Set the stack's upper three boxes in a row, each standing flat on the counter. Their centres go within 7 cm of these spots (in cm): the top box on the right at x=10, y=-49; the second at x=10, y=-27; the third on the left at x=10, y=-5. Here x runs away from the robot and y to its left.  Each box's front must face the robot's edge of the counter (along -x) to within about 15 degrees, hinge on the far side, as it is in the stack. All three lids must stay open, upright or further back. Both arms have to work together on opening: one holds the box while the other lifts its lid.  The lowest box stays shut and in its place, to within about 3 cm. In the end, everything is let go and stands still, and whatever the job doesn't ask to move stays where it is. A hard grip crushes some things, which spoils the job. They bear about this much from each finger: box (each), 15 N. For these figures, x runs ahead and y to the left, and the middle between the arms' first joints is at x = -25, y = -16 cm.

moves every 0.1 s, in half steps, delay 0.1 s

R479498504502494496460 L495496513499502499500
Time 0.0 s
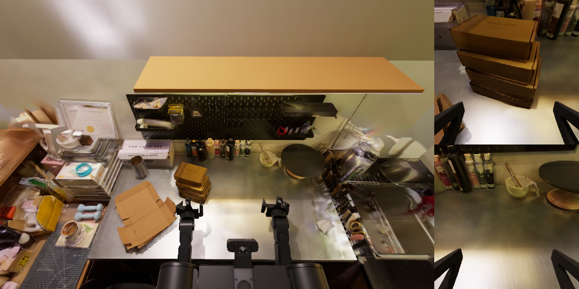C547 R580767385503535594600502496099e587780269 L464772385502538592600500498099e450780270

R459496509502488490460 L485486525496504498500
R426496515502478484460 L475478546493508496500
R406492523503472483460 L458470561494508497500
R392490528503468480460 L448470571493508498500
R386492528504466477466 L454474574489512497500
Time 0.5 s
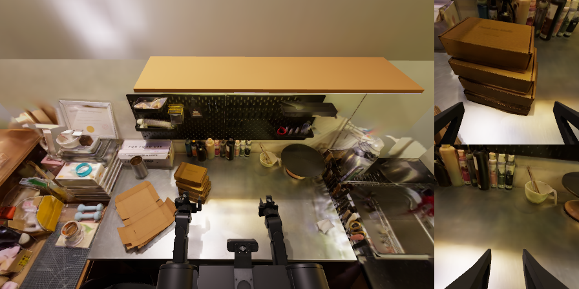C547 R562766388489534594598490515015e587780275 L463768394514544589599492488099e444778281

R380492527502466476484 L448474576487510498500
R382494529502466476500 L445472576487510495500
R379492529502466479500 L448474573489510494500
R379494529502466479500 L447478575487508495500
R375494527502466479500 L448480573486508494500
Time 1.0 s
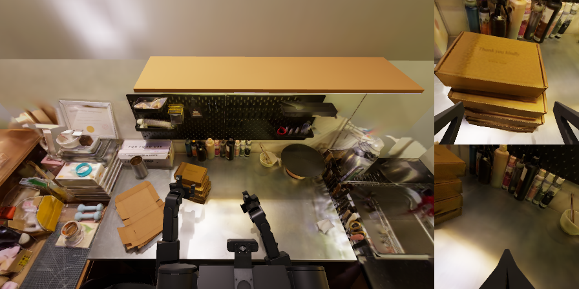C547 R533764394468536588585470543000e585778291 L455762411529551581596485476099e434769301

R377494527504466477500 L451480576486510494500
R379496529502466479500 L451488576485510495500
R382498532501466477500 L452496578485510495500
R386504542502466476500 L458506578483512494500
R391508550502466476500 L458514578482510492500
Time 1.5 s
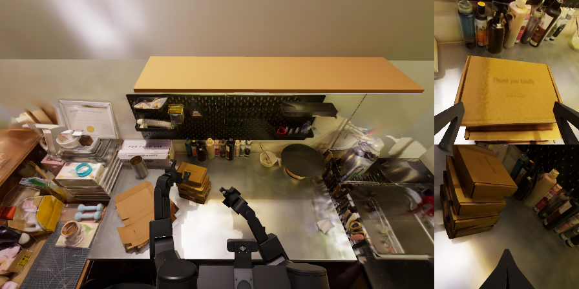C547 R504762401450542576560454565000e579771313 L449757430542556571590476465099e427754321

R409518555501470477500 L460520571482508492500
R423522556501474480500e479434594 L464522561483506494500
R445526546501482483500e486440576 L469524546485504495500
R458524540499486484500 L471522536487502495500
R471520525497490491500 L471518522490500498500
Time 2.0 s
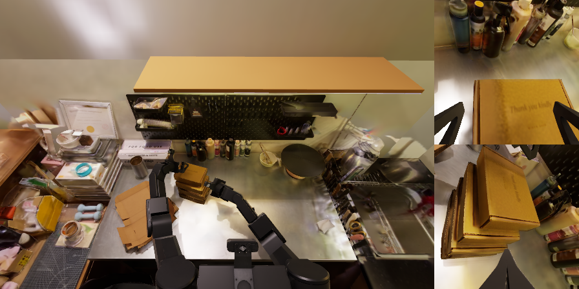C547 R488765412442548566539446574000e574759332 L446759443552559562585468459099e425739336

R474512516499492496500 L473514512492498500500
R483506508 L477508505
R489504505 L480504502
R490498501e501486513 L483498502
R492496500e502488511 L483496502
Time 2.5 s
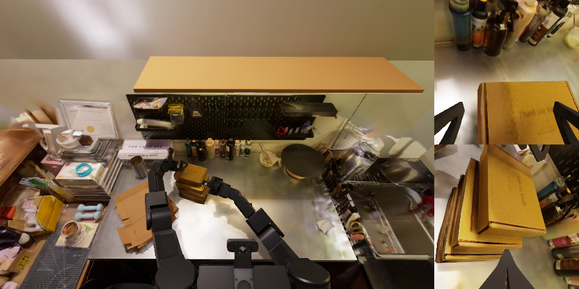C547 R484767415440550563535446576000e573755336 L445762446553561559585465459099e425731341

R497496500 L483494502
R505498506 L484494501
R504500504 L486494500
R504500504 L493496501
R504500504 L499496501
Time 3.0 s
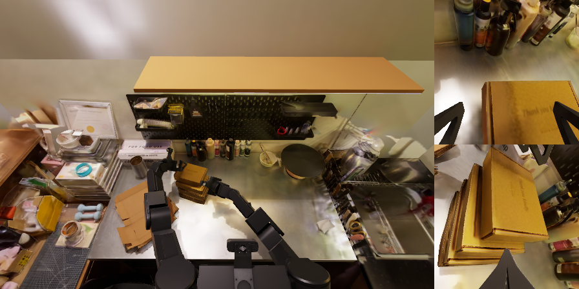C547 R483767414440550562534445577000e572754337 L443761446552561560585466460099e425731341

R506502503
R504502502
R504504502
R504504502
R503502500
hold
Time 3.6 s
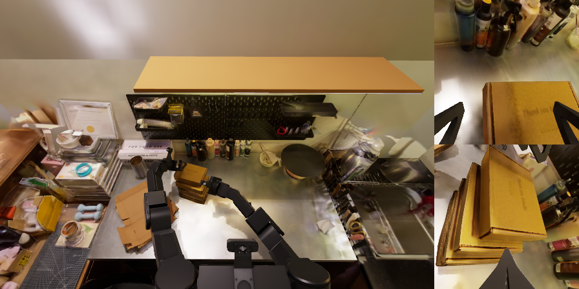C547 R484767415440550563534445576000e573753338 L443761446552561560585466460099e425730341

hold
hold
R500530506500498497500 L506532500
R500558511 L511560503497500500500
R507562510 L511564498492500500500
R497544508 L523540498493500498500
